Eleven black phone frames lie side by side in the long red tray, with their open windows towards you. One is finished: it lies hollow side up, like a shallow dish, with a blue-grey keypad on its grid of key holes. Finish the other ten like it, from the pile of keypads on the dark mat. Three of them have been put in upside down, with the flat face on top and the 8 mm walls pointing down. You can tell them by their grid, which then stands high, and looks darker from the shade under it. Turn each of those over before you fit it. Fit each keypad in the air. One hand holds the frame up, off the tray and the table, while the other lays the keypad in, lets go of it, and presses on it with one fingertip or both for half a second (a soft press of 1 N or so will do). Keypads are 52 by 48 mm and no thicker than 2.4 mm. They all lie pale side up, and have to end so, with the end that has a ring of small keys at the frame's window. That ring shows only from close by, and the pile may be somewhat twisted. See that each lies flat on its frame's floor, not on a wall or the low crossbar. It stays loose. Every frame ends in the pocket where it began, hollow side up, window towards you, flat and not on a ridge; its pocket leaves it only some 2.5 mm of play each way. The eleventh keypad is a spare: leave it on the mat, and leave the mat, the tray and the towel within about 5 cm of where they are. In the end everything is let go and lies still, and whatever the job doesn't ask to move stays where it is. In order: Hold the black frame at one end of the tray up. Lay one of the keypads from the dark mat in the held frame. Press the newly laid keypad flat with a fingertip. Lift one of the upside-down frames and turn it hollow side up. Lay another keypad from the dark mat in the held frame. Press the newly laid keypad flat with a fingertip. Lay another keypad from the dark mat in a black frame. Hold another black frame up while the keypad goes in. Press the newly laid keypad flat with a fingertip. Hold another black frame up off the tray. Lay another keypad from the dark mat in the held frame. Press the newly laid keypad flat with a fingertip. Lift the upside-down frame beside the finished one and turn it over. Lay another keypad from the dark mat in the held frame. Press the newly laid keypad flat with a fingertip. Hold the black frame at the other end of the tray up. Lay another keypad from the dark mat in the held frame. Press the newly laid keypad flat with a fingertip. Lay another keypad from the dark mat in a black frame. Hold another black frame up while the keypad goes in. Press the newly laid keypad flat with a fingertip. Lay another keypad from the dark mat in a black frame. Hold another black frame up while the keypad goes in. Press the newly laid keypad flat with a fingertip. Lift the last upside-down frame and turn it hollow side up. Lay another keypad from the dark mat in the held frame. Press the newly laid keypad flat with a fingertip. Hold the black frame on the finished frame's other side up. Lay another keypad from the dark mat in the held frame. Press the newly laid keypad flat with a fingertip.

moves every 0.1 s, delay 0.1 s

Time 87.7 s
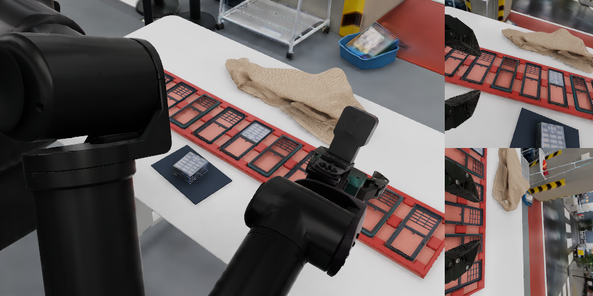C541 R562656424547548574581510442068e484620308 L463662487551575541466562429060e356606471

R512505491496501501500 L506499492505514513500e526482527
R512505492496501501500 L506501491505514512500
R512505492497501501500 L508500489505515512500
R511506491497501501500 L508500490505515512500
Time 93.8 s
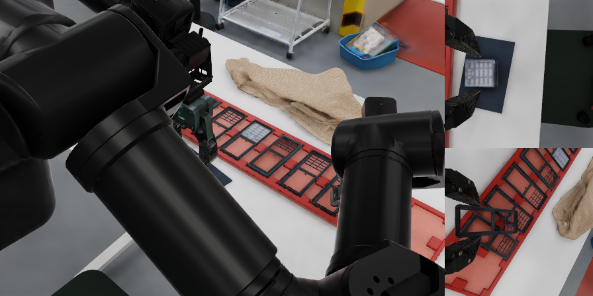C541 R560672416505587549600496498054e524596314 L483680447500600500420500560060e413582486

R477499511499480501490
R478501510501481500490
R477502509502481501490
R477502508502481501490
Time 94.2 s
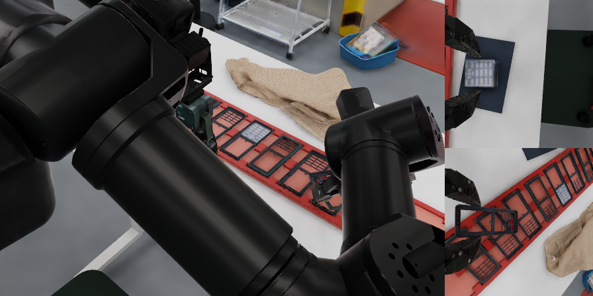C541 R550672421489586549596497527054e528592316 L483680447500600500420500560060e413582486

R479501509502481502490
R479501509502481503490
R480501510503482503490
R479501510503482504490
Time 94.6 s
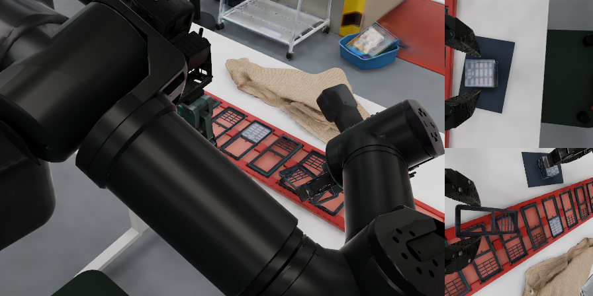C541 R540672425472584547585499552054e529593319 L483680447500600500420500560060e413582486

R479501510503482505490
R480501510503482505490
R480501510503482505490
R482500510502484505490
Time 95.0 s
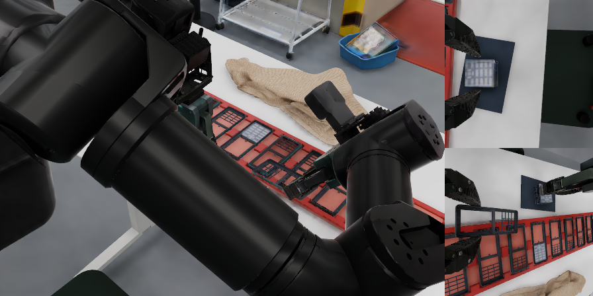C541 R531672428454579540568502574054e529597325 L483680447500600500420500560060e413582486

R489500507501490503490
R491500506502492502490
R490501505503492503490
R490501505503493503490
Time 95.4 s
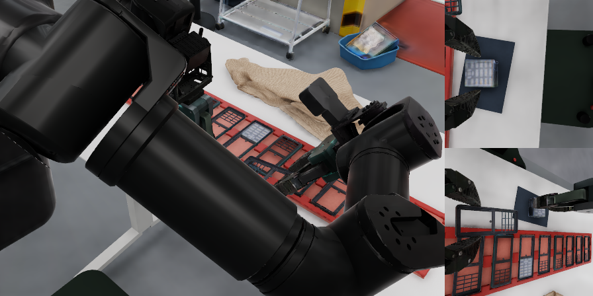C541 R525671431444575535556502583054e529600332 L483680447500600500420500560060e413582486

R493501504502494502490
R495500504502495502490
R495500504502495502490
R494500503502495501490
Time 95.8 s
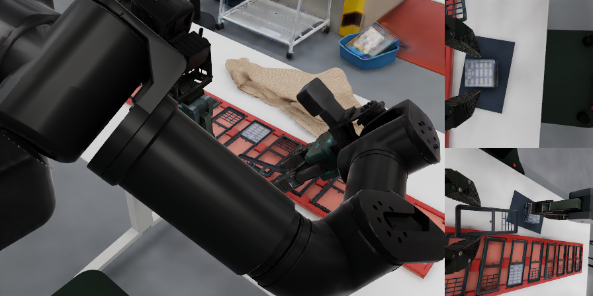C541 R523672432439572533549502587054e528602335 L483680447500600500420500560060e413582486

R493500503503496501490
R495500502502497501490
R498501501
hold
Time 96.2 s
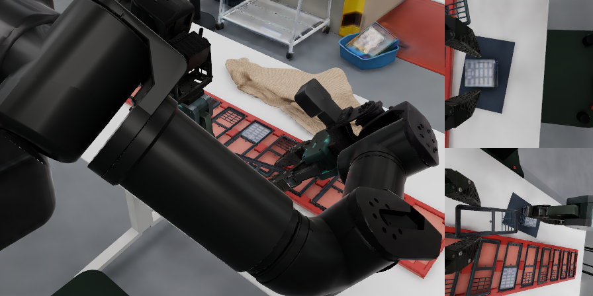C541 R521672433437571532545500589054e528603337 L483680447500600500420500560060e413582486

hold
hold
hold
L500500500500501500482
L500499500500501500482
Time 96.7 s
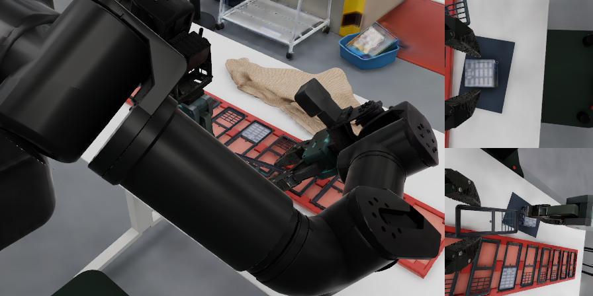C541 R521672433437571532545500589054e528603337 L483680447500600500420500560057e413582486

R499500501 L500499500500500500485
R498500501 L500499500501500500494
R494500505 L500498500501500500495
R491500508 L500497500
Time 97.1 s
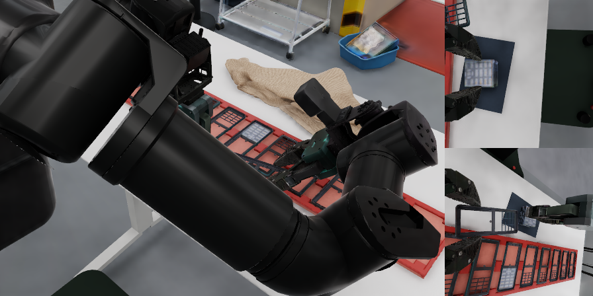C541 R520672434437571532545500589054e528603338 L483680447500600501420500560047e413582486

R489500509 L500492501500501500500
R490499509 L500488501500503500506
R489499510 L501484505500509499500
R489499510 L501483507500515499500
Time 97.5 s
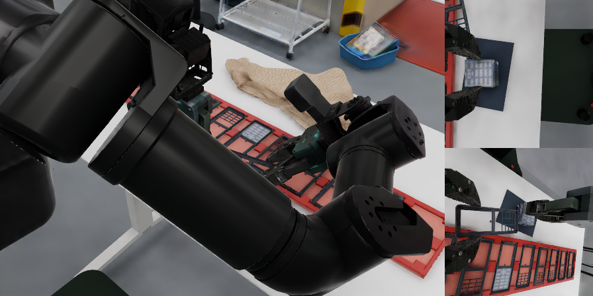C541 R516672437437571532545500589054e527604339 L483676447500600500425500566047e413579487

R489500510 L502484509500517500500
R489500510 L502486510501518500500
R489499510 L502489509501519500500
R489499510 L502491509501519500500
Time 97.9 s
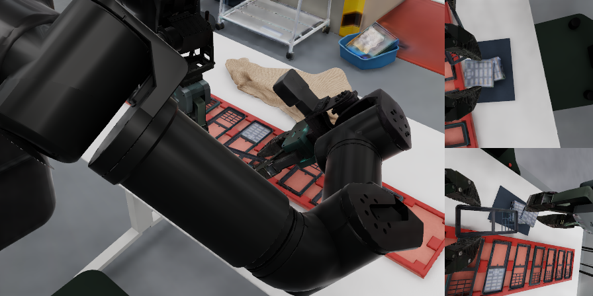C541 R512672441437571532545500589054e526606341 L483670449500600500446500584047e415574487

R489499510 L502493509501519499500
R489500509 L502495509501519499500
R490500509 L502497509500519500500
R490500510 L502499508500519500500e510499494
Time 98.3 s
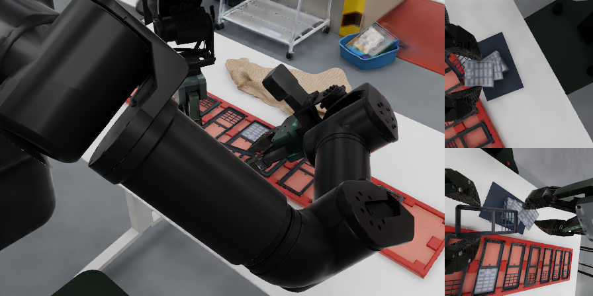C541 R508672445437571532545500589054e525607344 L483668452501600499472501596047e419570486

R489499510 L502499509501519500500e509502494
R489499510 L502500506500519500500
R489499510 L503500505500519500500
R489499510 L502500506500519500500
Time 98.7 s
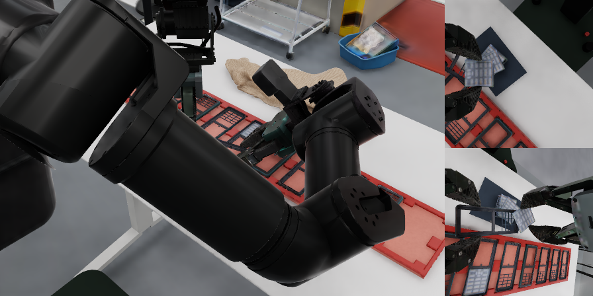C541 R503672449437571532545500589054e524608346 L483669456500600500500500600047e423569484

R489499509 L503499506500519499500
R490500509 L502499506500517499500
R494500506 L501499502500511500500
R495499505 L502499500500509500500e505490498
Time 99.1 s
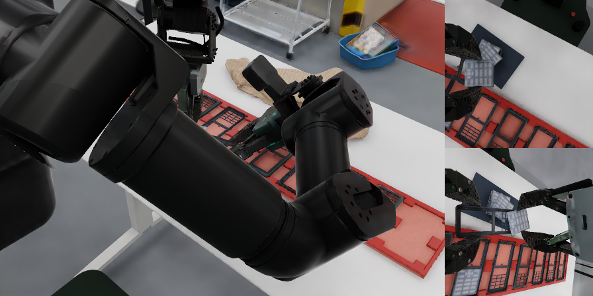C541 R499672452437571532545500589054e523609348 L483668459500600500523500597047e425568483

R496500505 L502500500500510500500e504486499
R494499506 L502499505501511499500
R495500505 L501499504501509499500
R495500504 L500499503500509500500
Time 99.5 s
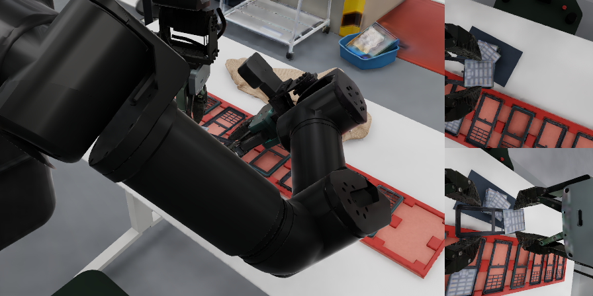C541 R498672453437571532545500589054e523610350 L483668459501600500536500593047e427565482

R495500504 L500499503500509500500e502484500
R497499503 L500500503501506500500e502486500
R499499502 L500499503
hold
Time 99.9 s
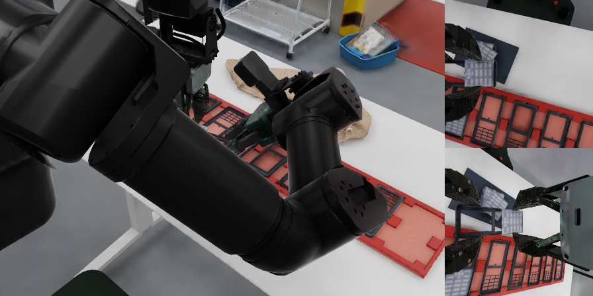C541 R497672454437571532545500589054e522610351 L483668460500600500543500590047e427562482

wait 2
L502502499
L503505499499501499500
L503507499
L500509499
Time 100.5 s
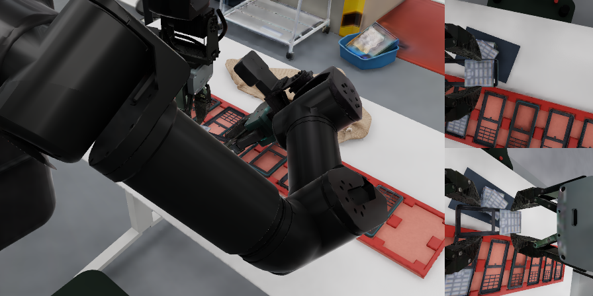C541 R497672454437571532545500589054e522610351 L484669460501600499545500590047e427562482

L500507499
L500504499
L501503499e501495500
L500502499e501495500
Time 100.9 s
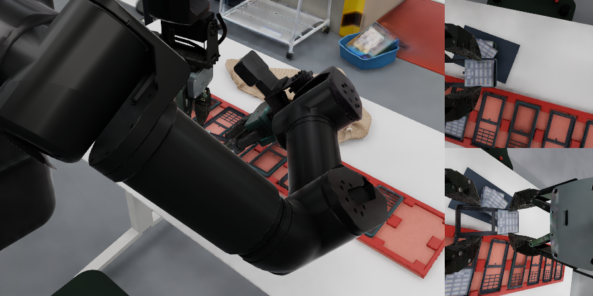C541 R497672454437571532545500589054e522610351 L484671460501600499544501590047e428563482

hold
hold
hold
L501500501500500499514
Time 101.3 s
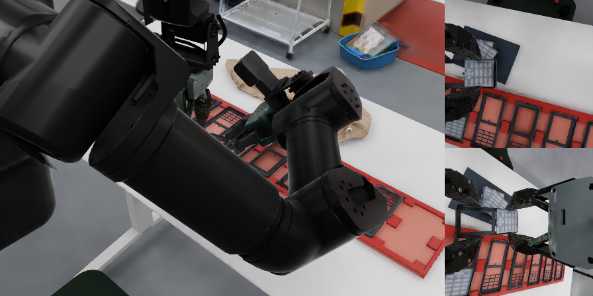C541 R497672454437571532545500589054e522610351 L484671460501600499544501590047e428562482

L500500501500500499508
L500498500500500500505
L500497499
L501497499500500500470
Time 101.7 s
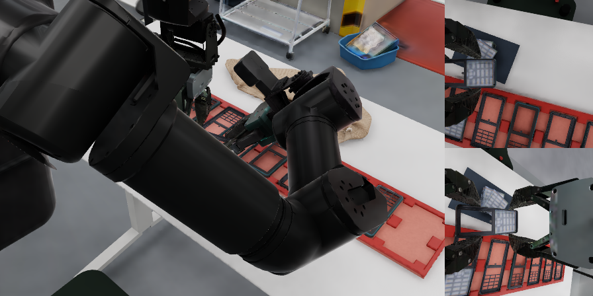C541 R497672454437571532545500589054e522610351 L484671460501600499544501590054e428562482

L501499499500500500470
L501501500500500500476
L500504500500500500490
L500504500
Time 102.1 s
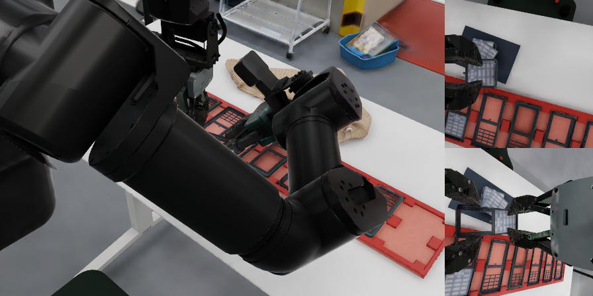C541 R497672454437571532545500589054e522610351 L484671460501600499544500590025e428562482

L499505499
L500503499
L499502498
L499502499
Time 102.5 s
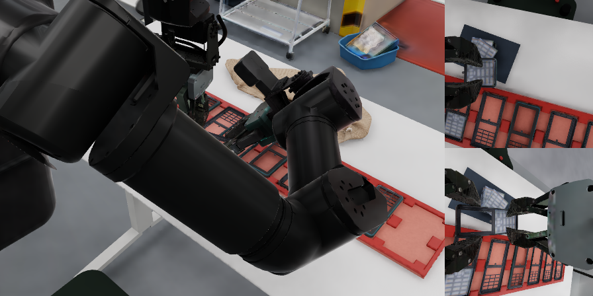C541 R497672454437571532545500589054e522610351 L484672460501600499544501590024e428562482

L499502499
L499502499
L499502499
L499501499
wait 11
L500497499
L500494499
R501500499 L501486500
R504501498499502499490 L503479501499500498500
R515502491496508497490 L507479501497501496540
R523502485493512496490 L509482501495502495540
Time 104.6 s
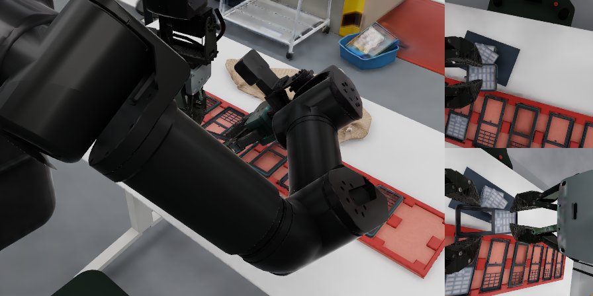C541 R499671454440572534549501587054e523609348 L483667459502600496545503589032e426560483

R529501481492515495490 L511484500494503493539
R530499480492516494490 L511484500493503493522
R530500479493517495490 L511484500493503493511
R529500480494517495490 L512484500493503492500
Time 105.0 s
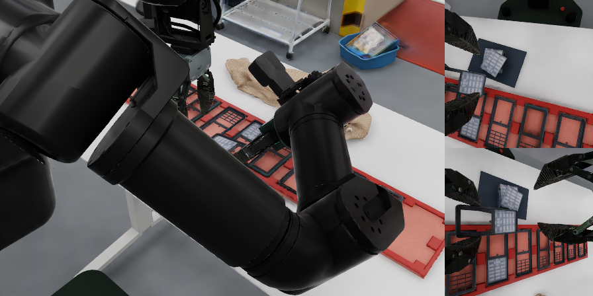C541 R512671447454580538569505572054e525607341 L486662457509598484550509586071e419557487

R530502479494517495490 L511485500493502493500
R530501479495518496490 L510485500494502493500
R530502479496519496490 L511484500494503492500
R530503479496518496490 L510484500493503492500
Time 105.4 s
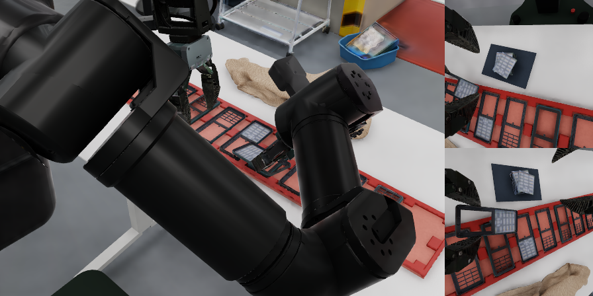C541 R525671439471586543586504551054e525605333 L489657455517595473554514583072e413556490

R529502479497518496490 L510485501493502493500
R531502479498519496490 L510485501494502493500
R530502479499519497490 L510485500494502492500
R530502480500519497490 L510485499493502492500
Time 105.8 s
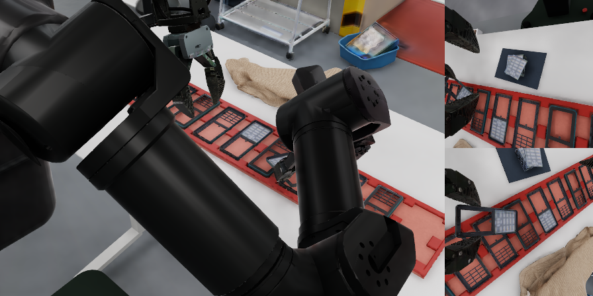C541 R538672432488588546597499526054e522607327 L492652454524590463559517579072e407557492

R529502480501519498490 L509486499493502493500
R529502480502519498490 L509487500494502493500
R531503479503520498490 L510486500494502492500
R530504479503519498490 L509486500494502492500
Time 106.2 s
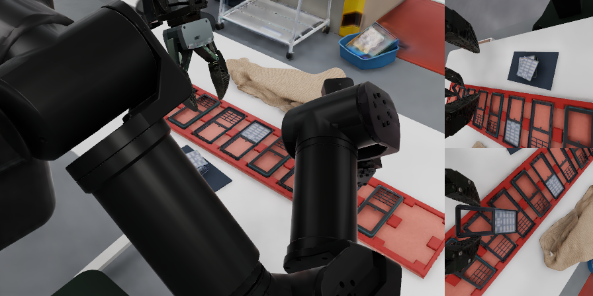C541 R551672425506587550600494498054e515612323 L495648452531582452563519575072e401558494

R530506479504519498490 L509486500493502492500
R530506480505519498490 L509486500493502492500
R530507478506519498490 L509487501494501492500
R531508478506519498490 L510486501494501492500
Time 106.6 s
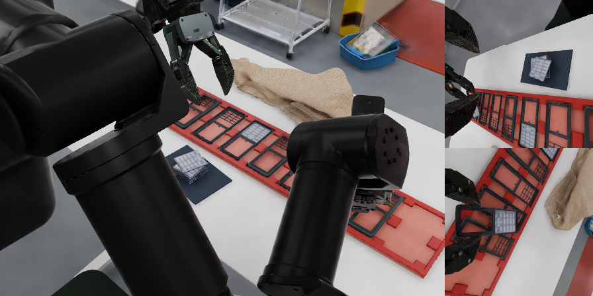C541 R564673418523582553595492471054e505618321 L497643450537573443568520570072e397561495

R531510477507519499490 L509486501494502492500
R528509480507517499490 L509487501495501492500
R518508484504511500490 L507491502497500495500
R514508488504508500490 L505492502497500496500
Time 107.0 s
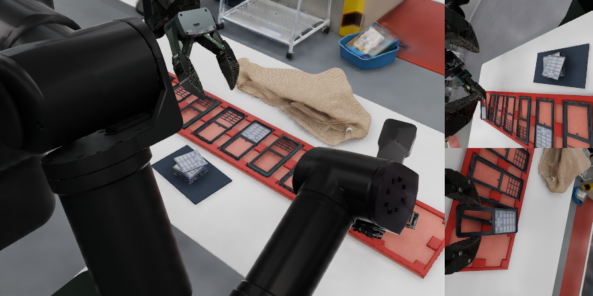C541 R575675411536576554587494451054e495623321 L500639449542565437571520567072e394564495

R515508489505508499490 L506491503497500496500
R512510487504508500490 L506493503498500496500
R510508489503507500490 L506493503498500496500
R508506492502505500490 L504494503499500497500
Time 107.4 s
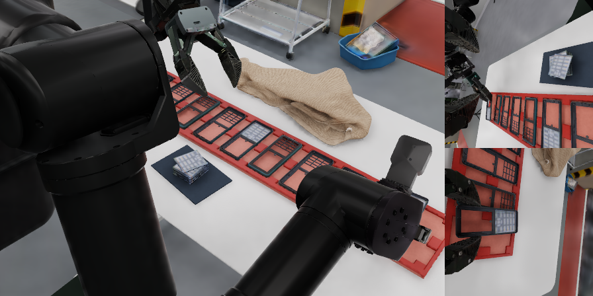C541 R581677407543572555581496441054e491625322 L501637448544560433573519565072e393565495

R505506494502503501490 L504495504499500497500
R505506495502503501490 L504494503
R504507494501503500490 L504496503499500498500
R504506495501503500490 L504495503
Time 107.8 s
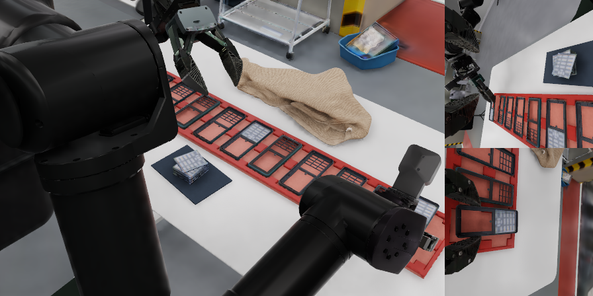C541 R584678406545570555578498438054e489626323 L501636448545558432574519564072e393566495

R504506495502503500490 L504495503500499498500
R503505496 L504495502
R500505497 L503496503
R499503498 L503497503
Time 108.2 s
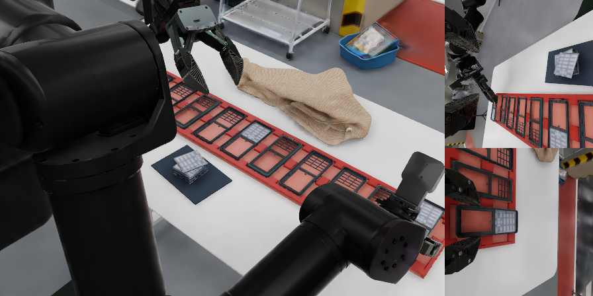C541 R585679405547569555576499435054e488627324 L502636448545557431574519564072e393566495

R499503499 L503497503
R499503499 L503497503
R498503499 L502498502
R499501499 L501499502
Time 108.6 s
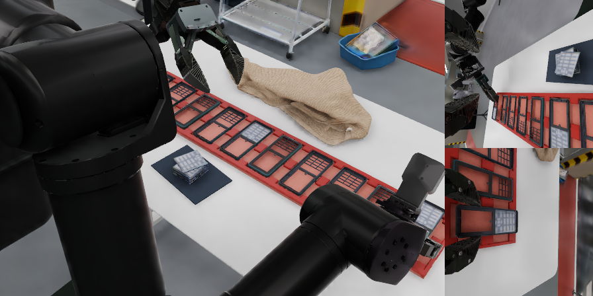C541 R585680404547569555576499435054e488627324 L502635449546557432574518565072e392566495

R499501500
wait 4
R500503499
R499505499
R499509499
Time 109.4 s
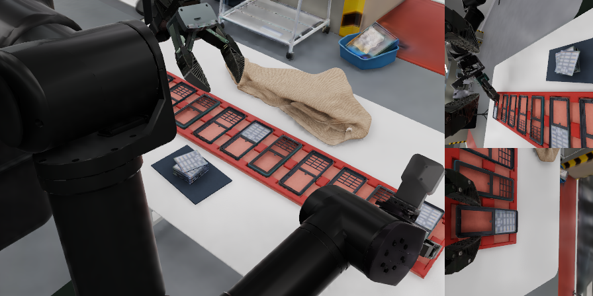C541 R585681404547569555577499436054e487627323 L502635449546557432574518565072e392566495

R499511499
R499510499
R499507499
R499503500
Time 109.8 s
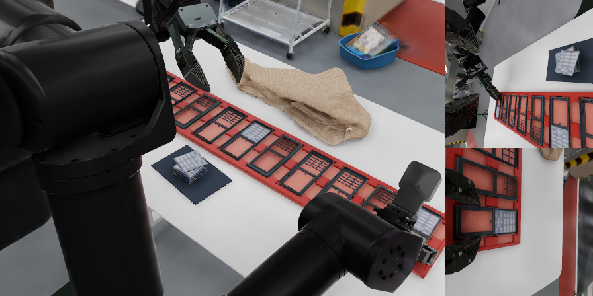C541 R585684404547569555577499436054e487627323 L502635449546557432574518565072e392566495

hold
R499501500500500500514
R499501500500500500514
R499498500500500500512e503497495
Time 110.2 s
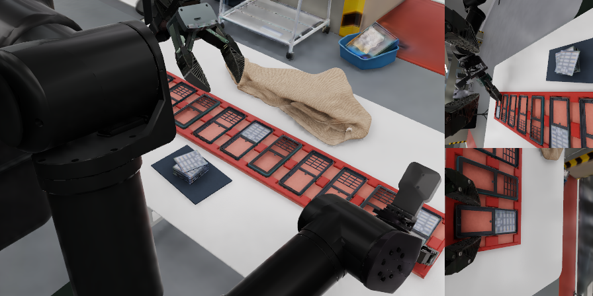C541 R585684404547569555577499436061e487627323 L502635449546557432574518565072e392566495

R500495500500500500506e504497494
R501488500
R500483500
R494481508
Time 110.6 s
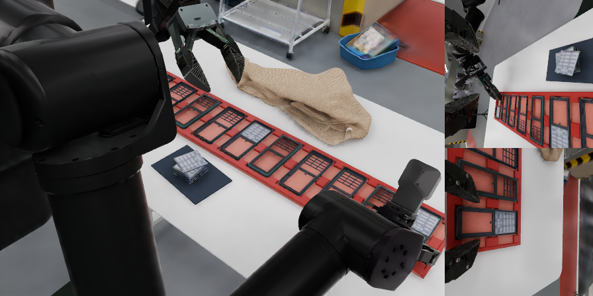C541 R584681404546570555577500436067e487627323 L502635449546557432574518565072e392566495

R487485515500501500500
R478494523
R478498525
R479502521500500501500
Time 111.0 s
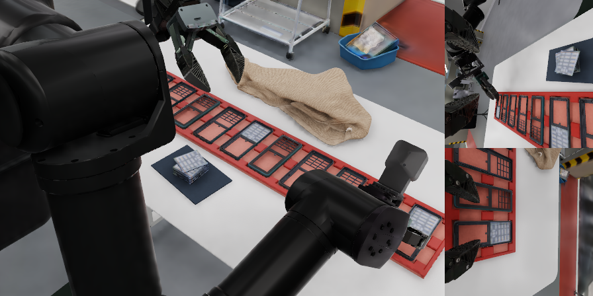C541 R577678411547570554576499435067e485628325 L502635449546557432574518565072e392566495

R484501517
R491499512e501500500
R494503508e503498497
R495506505
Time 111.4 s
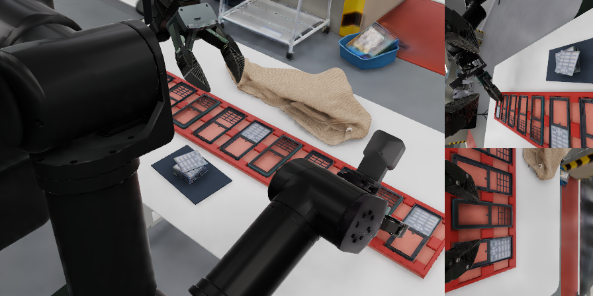C541 R573679416547570554576499434067e483629327 L502635449546557432574518565072e392566495

R493509505
R495507504
R496506503
R497504502
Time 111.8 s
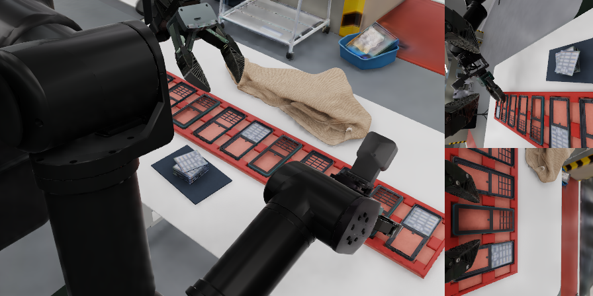C541 R570681417547570554576500435067e483629327 L502635449546557432574518565072e392566495

R498505501e505498495
R500507500e507497494
R500507499
R499504500
